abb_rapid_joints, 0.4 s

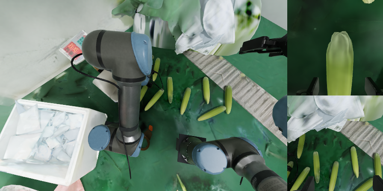R joints -72 -55 -110 -78 84 16, 377 -300 672, 48 2 -88, 1 -100 -2, 88. L joints -91 -134 -119 -31 95 16, 437 127 66, -23 7 -97, -31 -95 0, 72. Camera 77 4 1003, 28 12 -95, 16 -98 -8
T_ROB_R: MoveAbsJ [-72.1,-54.6,-110.4,-78.1,83.9,15.8], vmax, fine, tool0;
T_ROB_R: g_MoveTo 87.6;
T_ROB_L: MoveAbsJ [-91.4,-133.6,-119.3,-31.4,94.9,15.8], vmax, fine, tool0;
T_ROB_L: g_MoveTo 72.1;

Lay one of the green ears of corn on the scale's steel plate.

T_ROB_L: MoveAbsJ [-90.3,-132.0,-125.2,-22.5,93.9,17.4], vmax, fine, tool0;
T_ROB_L: g_MoveTo 71.5;
